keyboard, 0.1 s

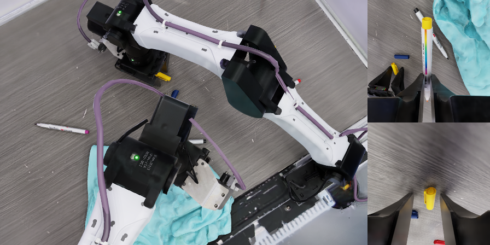R -64 746 267, 1 100 -1, 42 0 91, 38. L -19 619 73, 30 95 11, -53 26 -81, 9. Camera 759, 0 98 19, 100 0 0

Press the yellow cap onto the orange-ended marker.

L> x9
